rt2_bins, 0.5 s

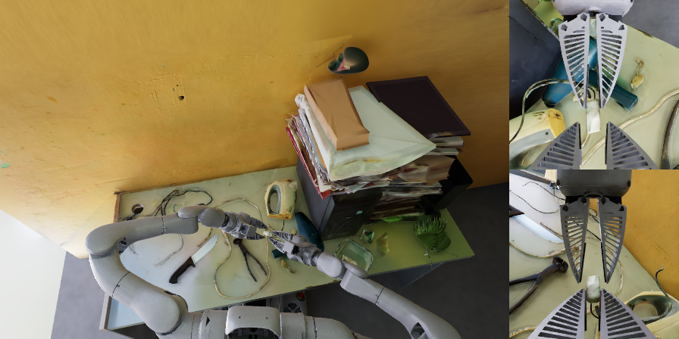R 411 -65 140, 55 65 -52, 83 -33 45, 17. L 429 -20 139, 15 -63 -76, -83 33 -45, 33. Camera -102 -7 1374, 57 2 -82, 4 -100 0

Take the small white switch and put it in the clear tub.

0 115 71 149 131 152 92 255 121 154 152 137 143 156 179
